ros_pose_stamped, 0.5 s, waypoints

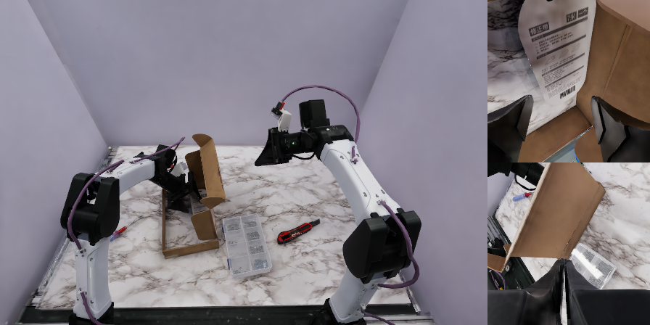R 385 -114 303, 36 79 -50, 61 -60 -51, 0. L 401 119 61, 9 -56 -82, 18 -81 57, 64. Camera -126 -44 816, 70 -3 -71, -2 -100 2
right_pose: {position: {x: 0.3850, y: -0.1139, z: 0.3033}, orientation: {x: -0.837, y: -0.218, z: -0.317, w: 0.389}}
right_gripper: {position: 0.0000}
left_pose: {position: {x: 0.4011, y: 0.1190, z: 0.0608}, orientation: {x: 0.950, y: 0.098, z: 0.019, w: 0.296}}
left_gripper: {position: 0.0637}

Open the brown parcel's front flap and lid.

right_pose: {position: {x: 0.3737, y: -0.0617, z: 0.3192}, orientation: {x: -0.849, y: -0.277, z: -0.334, w: 0.300}}
left_pose: {position: {x: 0.4045, y: 0.1161, z: 0.0369}, orientation: {x: 0.952, y: 0.099, z: 0.016, w: 0.289}}
left_gripper: {position: 0.0636}
